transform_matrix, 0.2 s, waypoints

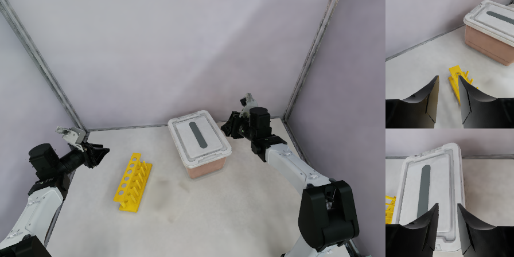R 499 -176 233, 86 39 -33, 27 -89 -36, 29. L 420 312 250, 82 -55 -15, -56 -83 1, 29. Camera -76 -19 853, 68 -2 -73, -6 -100 -3
right matrix: 0.434 0.267 0.860 0.499 -0.220 -0.894 0.389 -0.176 0.874 -0.358 -0.329 0.233; gripper: 0.029
left matrix: 0.134 -0.558 0.819 0.420 -0.075 -0.830 -0.553 0.312 0.988 0.013 -0.153 0.250; gripper: 0.029

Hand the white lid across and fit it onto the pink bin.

right matrix: 0.436 0.272 0.858 0.500 -0.216 -0.893 0.394 -0.175 0.873 -0.358 -0.331 0.231
left matrix: 0.135 -0.559 0.818 0.420 -0.075 -0.829 -0.555 0.312 0.988 0.014 -0.154 0.250
